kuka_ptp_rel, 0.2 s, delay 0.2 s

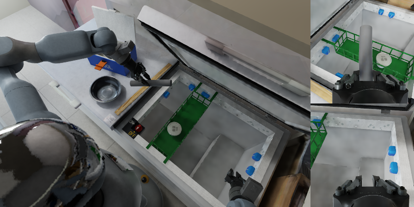R joints -80 -43 6 128 120 11 11, 423 -356 57, 61 9 -78, 14 -99 0, 24. L joints 107 19 -75 -102 -68 32 47, 485 220 170, 26 -57 -78, -90 -44 3, 31. Camera 117 -136 883, 36 31 -88, 65 -76 0

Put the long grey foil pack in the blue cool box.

R: GRIP(24.2)
L: PTP_REL {A1 -2.39, A2 0.96, A3 1.57, A4 3.19, A5 4.53, A6 0.37, A7 6.08}
L: GRIP(25.6)
